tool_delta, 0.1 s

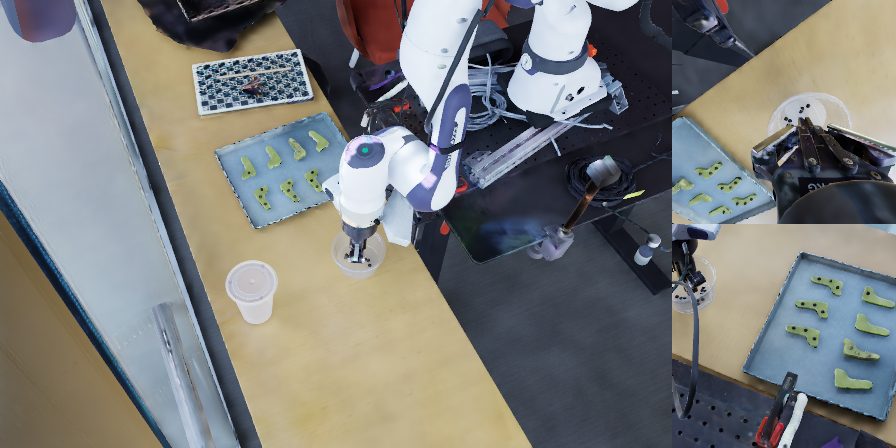R 47 1218 778, -1 100 -1, -12 -1 -99, 6. Camera 1241, 0 82 58, 100 0 0

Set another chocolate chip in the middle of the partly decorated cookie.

R480477430501501501494
